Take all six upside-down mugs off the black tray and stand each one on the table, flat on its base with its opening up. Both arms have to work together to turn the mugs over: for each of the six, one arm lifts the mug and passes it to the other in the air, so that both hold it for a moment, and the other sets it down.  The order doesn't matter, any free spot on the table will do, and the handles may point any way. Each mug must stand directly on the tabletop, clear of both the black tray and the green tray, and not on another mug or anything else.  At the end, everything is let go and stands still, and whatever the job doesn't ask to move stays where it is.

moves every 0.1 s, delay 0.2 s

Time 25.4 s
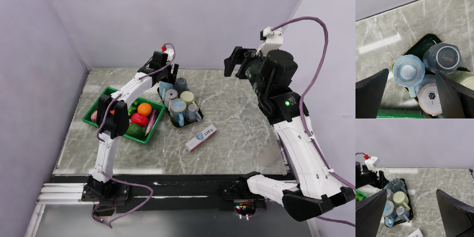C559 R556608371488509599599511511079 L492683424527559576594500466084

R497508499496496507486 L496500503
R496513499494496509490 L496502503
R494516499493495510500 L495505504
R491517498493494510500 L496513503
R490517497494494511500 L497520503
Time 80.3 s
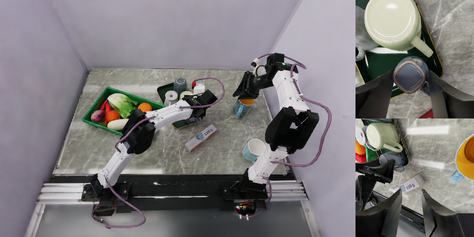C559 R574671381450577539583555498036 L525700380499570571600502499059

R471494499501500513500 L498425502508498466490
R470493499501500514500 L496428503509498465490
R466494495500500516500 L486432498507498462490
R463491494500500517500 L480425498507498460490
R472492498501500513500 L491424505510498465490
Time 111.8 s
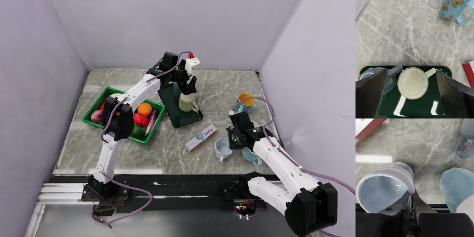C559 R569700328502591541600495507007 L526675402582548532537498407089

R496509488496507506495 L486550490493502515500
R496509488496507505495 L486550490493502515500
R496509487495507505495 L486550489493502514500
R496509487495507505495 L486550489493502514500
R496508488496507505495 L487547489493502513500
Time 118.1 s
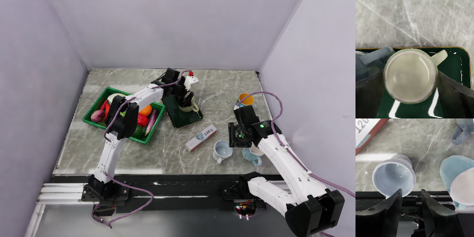C559 R568689326501593538600499500036 L523701399576560527535498406085

R487490506500499515500 L500499500500500500460
R484489508500498517500
R480488509500496517500 L500494500
R478488511500496518500 L500489501
R476488511500495518500 L500474501
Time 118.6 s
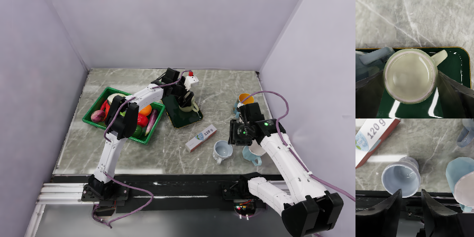C559 R566686328489592539599513496036 L523701399576560527535498406085

R475487512500496518500 L500459501
R480490508500497514500 L501459501
R482490507500497513500 L503446505504500498490
R484491506500498512500 L504437507506500497490
R483490508500499513500 L504426507506500496490
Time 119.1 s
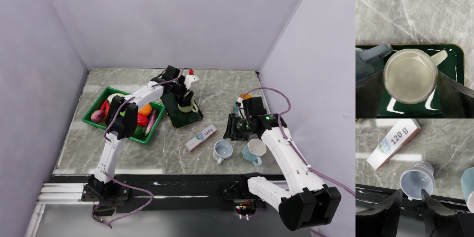C559 R560683332476589539596527498036 L522699397574563524535494407085

R486492507500499511500 L505434508507500496490
R486492507500499511500 L504436505505499495490
R485491507500499512500 L501442501502498495490
R484489508500499513500 L500439499500497494490
R486491506500498511500 L501445499501497493490
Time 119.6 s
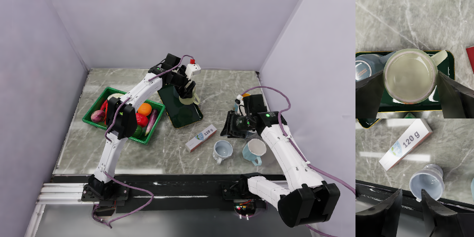C559 R556681335467586539593537498036 L522682399574562526536496407085

R485490507501498512500 L499440497498495489490
R483489508501498513500 L497437494495492485490
R483489509501499513500 L497436493495492484490
R481487511500499515500 L495433491495490479490
R479485512500499517500 L490426488495487476490
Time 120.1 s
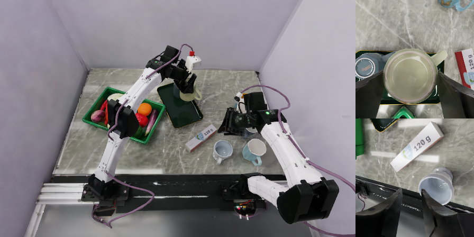C559 R553678337459583539589545498036 L522673398575561526541488410085

R483487509500499514500 L492427489499490478490
R487490506501498511500 L498421497507494480490
R492492502501498507500 L506422505513498482490
R488490505501498510500 L501434497509495480490
R484487508501498513500 L493442488503491476490
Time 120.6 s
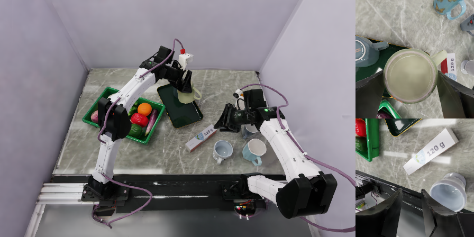C559 R549676341451578539584555497036 L518670395577558527551470420085

R480484512501498517500 L485443481500487472490
R478482514501498519500 L484432483501485469490
R482484510501498515500 L493423496508489472490
R487487506501498511500 L501422504513494476490
R491489503501498508500 L507428508515498482490
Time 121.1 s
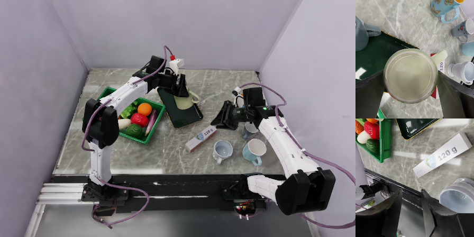C559 R544673344442571540576565496036 L512672387579551533559451436085

R488488505501498511500 L500440498510495480490
R483485508501498514500 L491447488504491477490
R480484512501498516500 L484448481500487473490
R479483513501498517500 L482439483500485470490
R478483513501498518500 L483431488503483468490
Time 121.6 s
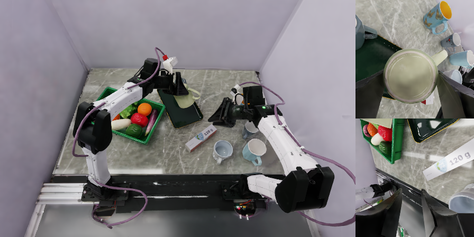C559 R541670347435564541569572496036 L510671384582543538558440445085

R478482513501498518500 L483429490504482468490
R477484512501498518500 L483432490503481468490
R476488510500497518500 L481436491502480469490
R475492509500497518500 L480438491502480469490
R476497507499497518500 L479439491502479469490
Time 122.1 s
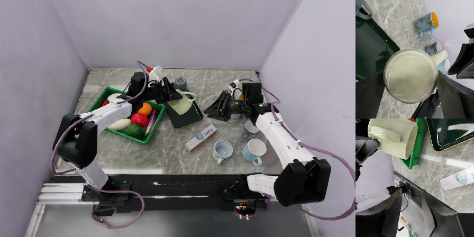C559 R535664353426552544556583496036 L504668376581532549552422465085

R477501507499497518500 L478440491502479469490
R477500508500497518500 L477440491501478468490
R477500508500497518500 L479440492501479468490
R477498508501497518500 L480441493501478468490
R478497507501497517500 L483442496502479469490
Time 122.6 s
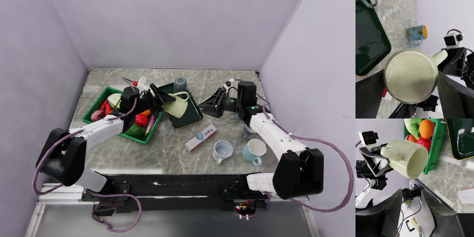C559 R528663359418537544539592496036 L496667368574524563538408490085

R480497506502497516500 L486444498502480470490
R484497503502497513500 L492445500505484474490
R486498501502497512500 L494446501507487477490
R488498499502497511500 L494447502509489480490
R489500499501497511500 L494448501510490482490
